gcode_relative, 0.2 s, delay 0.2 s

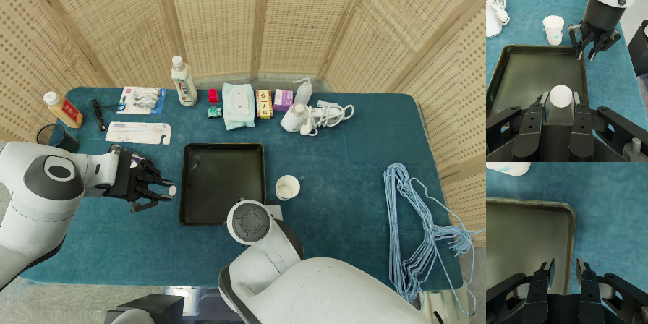R 331 -40 80, 14 4 -99, -98 -16 -15, 28. L 379 166 209, 6 -71 -71, -100 -9 0, 26. Camera 217 -39 882, 35 1 -94, 6 -100 1

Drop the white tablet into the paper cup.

T1 G91 G1 X12.4 Y25.8 Z33.0 A2.6 B-3.0 C9.3 S28.1
T2 G91 G1 X0.0 Y0.0 Z0.0 A0.0 B0.0 C0.0 S0.0
